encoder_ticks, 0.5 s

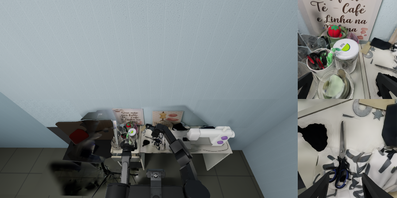R joints -49 3 40 -54 -34 41 79, 537 8 106, 10 26 -96, 94 -33 1, 50. L joints -2 -5 2 113 6 1 -43, 439 234 168, 93 1 -38, 2 -100 2, 99. Camera -42 7 1292, 67 4 -74, 2 -100 -3
1485,2083,2502,1431,1666,2516,2943,50,2024,1995,2071,3331,2115,2058,1560,99

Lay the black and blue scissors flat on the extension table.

1473,2039,2532,1526,1708,2500,2896,50,2024,1995,2071,3331,2115,2058,1560,99
